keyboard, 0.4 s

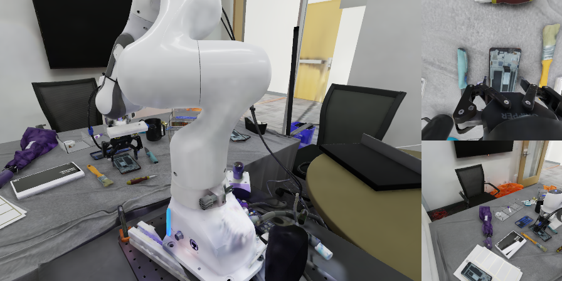R -348 425 785, 1 100 -2, -80 0 -60, 88. Camera 433, 0 38 92, 100 0 0

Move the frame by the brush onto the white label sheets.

> f2
